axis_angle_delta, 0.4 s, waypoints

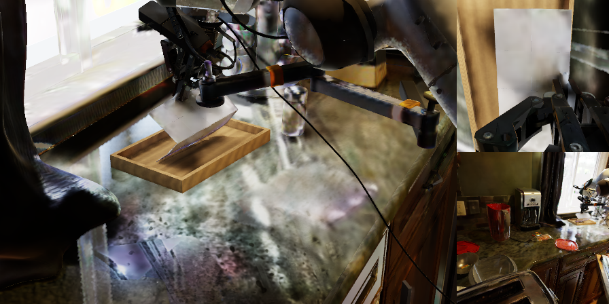R 791 233 122, 25 20 -95, 75 58 32, 9. Camera -481 484 612, 87 -23 -43, -26 -97 0

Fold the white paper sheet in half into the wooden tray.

position: 0.6 0.7 -7.4; rotation: 0.48 -0.72 0.50 1.4; gripper: 0.0
